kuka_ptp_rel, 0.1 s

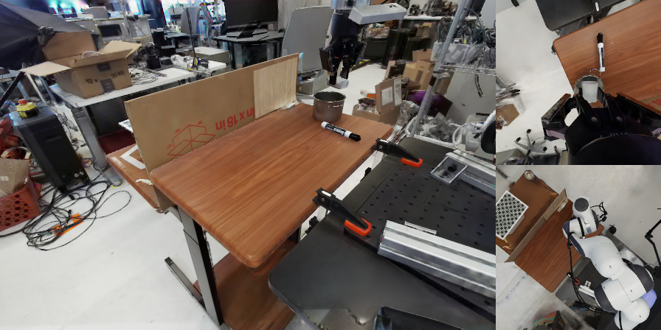R joints 2 21 -22 -122 11 143 -10, 541 -202 124, 0 -2 -100, 28 96 -2, 38. Camera 185 460 326, 63 -53 -57, -67 -74 -5

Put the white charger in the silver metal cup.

PTP_REL {A1 -0.06, A2 0.04, A3 0.08, A4 0.02, A5 0.13, A6 -0.02, A7 -0.30}
GRIP(0.0)
